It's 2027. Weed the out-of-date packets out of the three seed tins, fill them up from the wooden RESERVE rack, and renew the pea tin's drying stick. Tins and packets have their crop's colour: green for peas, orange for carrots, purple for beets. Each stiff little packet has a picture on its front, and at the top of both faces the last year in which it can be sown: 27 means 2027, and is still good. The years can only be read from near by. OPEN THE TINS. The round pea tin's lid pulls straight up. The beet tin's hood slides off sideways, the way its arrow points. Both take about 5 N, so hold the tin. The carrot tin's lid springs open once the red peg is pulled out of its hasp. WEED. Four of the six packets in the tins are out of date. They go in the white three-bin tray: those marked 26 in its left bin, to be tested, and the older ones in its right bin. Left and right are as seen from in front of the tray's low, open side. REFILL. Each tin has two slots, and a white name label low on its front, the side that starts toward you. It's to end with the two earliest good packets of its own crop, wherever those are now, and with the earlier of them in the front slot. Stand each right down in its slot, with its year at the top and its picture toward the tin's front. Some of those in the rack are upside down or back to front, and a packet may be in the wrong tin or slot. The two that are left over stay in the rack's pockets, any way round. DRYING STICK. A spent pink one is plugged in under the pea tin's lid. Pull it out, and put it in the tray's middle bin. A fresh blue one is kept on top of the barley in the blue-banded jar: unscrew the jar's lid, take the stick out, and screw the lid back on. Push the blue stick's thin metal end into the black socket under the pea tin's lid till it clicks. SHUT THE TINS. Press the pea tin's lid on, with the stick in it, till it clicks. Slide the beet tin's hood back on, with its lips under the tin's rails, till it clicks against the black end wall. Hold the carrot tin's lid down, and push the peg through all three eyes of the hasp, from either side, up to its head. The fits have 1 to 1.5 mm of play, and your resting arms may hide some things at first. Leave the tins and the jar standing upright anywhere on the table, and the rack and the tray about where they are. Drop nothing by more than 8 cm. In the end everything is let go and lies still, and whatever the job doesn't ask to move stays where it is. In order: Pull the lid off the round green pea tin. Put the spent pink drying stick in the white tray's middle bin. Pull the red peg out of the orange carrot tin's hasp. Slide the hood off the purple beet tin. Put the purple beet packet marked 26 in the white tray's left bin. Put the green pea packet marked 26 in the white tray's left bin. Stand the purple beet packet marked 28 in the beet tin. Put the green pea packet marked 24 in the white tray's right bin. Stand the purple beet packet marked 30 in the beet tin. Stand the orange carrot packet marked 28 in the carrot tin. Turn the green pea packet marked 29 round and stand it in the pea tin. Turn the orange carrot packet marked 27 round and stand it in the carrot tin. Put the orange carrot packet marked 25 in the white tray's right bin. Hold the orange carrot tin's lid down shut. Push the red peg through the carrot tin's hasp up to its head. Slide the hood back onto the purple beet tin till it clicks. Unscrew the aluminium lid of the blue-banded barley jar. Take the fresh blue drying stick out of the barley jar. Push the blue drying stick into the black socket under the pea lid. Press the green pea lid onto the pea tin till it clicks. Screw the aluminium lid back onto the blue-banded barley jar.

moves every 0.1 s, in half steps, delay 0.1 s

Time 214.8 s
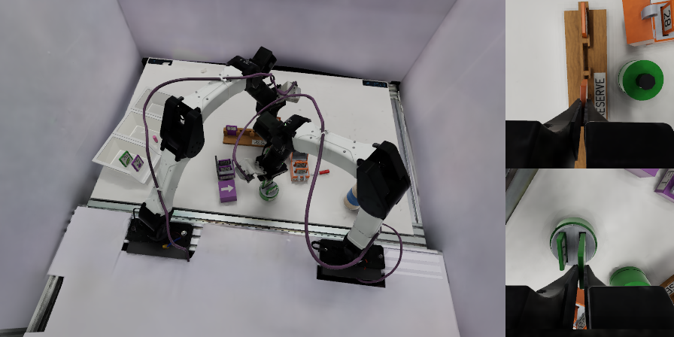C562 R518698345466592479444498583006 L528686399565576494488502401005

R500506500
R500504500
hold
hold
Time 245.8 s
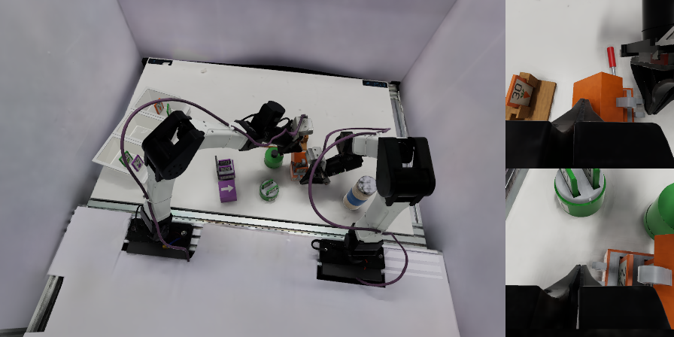C562 R547709349412545485483500599000 L551694370589545506506501400000

R528480477506496499500 L482536424497500506500
R533474472502498500500 L476544444495498509500
R535474470498502500500 L472544463493496511500
R523484473494502499500 L467544475491496513500
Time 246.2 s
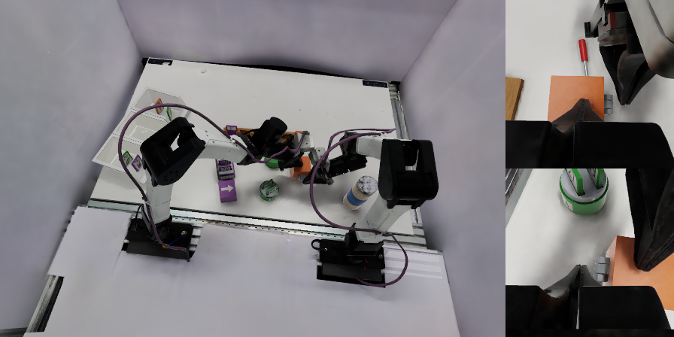C562 R551706347412545486483497598000 L551698361589545504505500400000

R514492478494500499500 L461558472490496517500
R506496483 L461558472490498519500
R504500485 L461556472490498519500
R505500487 L461556474488498521500
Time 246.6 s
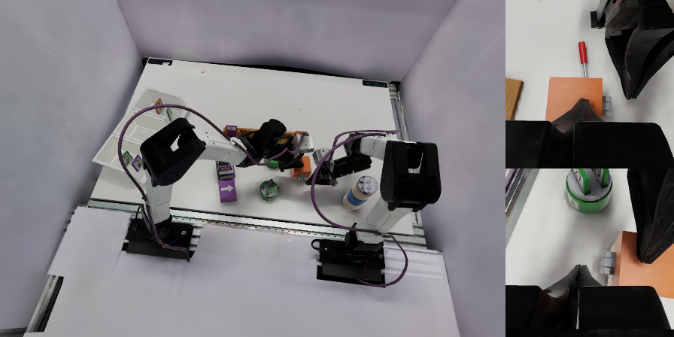C562 R552704346412545486483498599000 L551698361590544505505500400000

R505500489 L461556474488498521500
R505500491 L461556474488498521500
R503500494 L461556474488498521500
R501500494 L461556474488498521500
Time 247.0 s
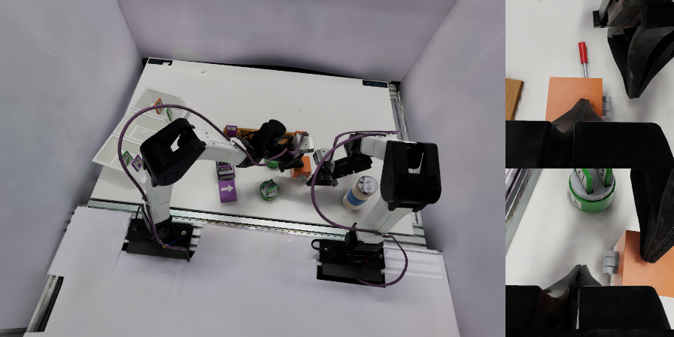C562 R552704345412545485483499599000 L551698361590543505506501400000

R502500496 L463554476486498522500
R500502498 L466556480486498522500
L468552481486500522500
L468552481486500522500
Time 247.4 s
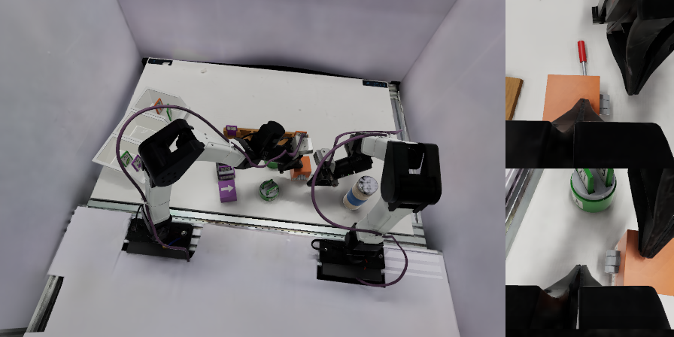C562 R552704345412546485483499599000 L550698360590543506506501400000

L468552481486500522500
L468552481486500522500
L468552481486500522500
L468552481486500522500
R501476494492502499500 L468552481486500522500
R501450488483504496500 L468552481486500522500
R507420493470514487500 L468552481486500522500
R513396505463524478500 L468552481486500522500
